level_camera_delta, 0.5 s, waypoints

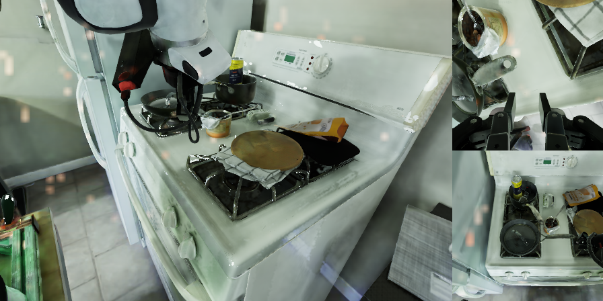R -79 203 484, -4 87 49, 4 49 -87, 30. Camera 341, 2 53 85, 100 -4 0

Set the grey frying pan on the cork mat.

R412498591496509499499
